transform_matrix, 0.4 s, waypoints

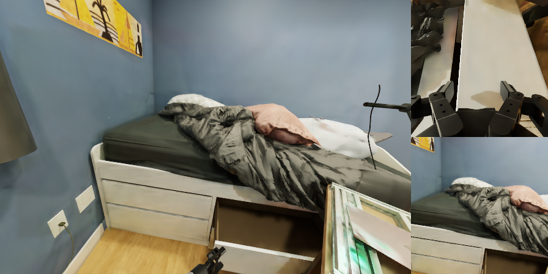R 397 -262 455, -11 -98 -19, -15 20 -97, 67. Camera 270 93 1141, 61 -71 -35, -73 -67 11
matrix: -0.983 -0.148 -0.110 0.397 0.079 0.204 -0.976 -0.262 0.167 -0.968 -0.189 0.455; gripper: 0.067

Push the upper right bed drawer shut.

matrix: -0.989 -0.120 -0.082 0.399 0.062 0.163 -0.985 -0.265 0.132 -0.979 -0.154 0.443; gripper: 0.002
